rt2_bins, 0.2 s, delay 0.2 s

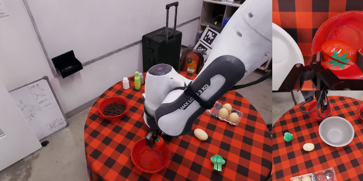R 589 155 99, 2 1 -100, -26 97 0, 58. Camera 292 494 718, 59 -51 -62, -68 -73 -5

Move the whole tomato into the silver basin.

0 128 128 128 128 128 128 197
